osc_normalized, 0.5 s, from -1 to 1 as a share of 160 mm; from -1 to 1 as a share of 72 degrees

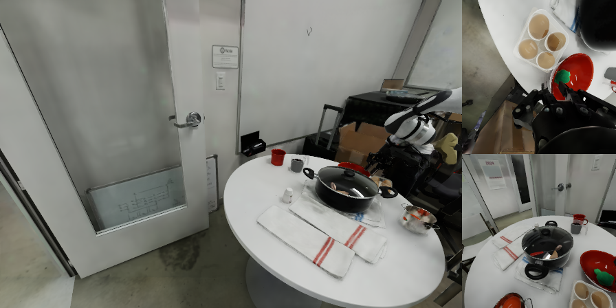R 585 -411 63, 24 27 -93, 67 65 37, 32. Camera 344 731 605, 71 -53 -47, -59 -81 3

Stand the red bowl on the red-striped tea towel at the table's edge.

[0.005, 0.014, -0.036, 0.000, 0.000, 0.000, 0.24]
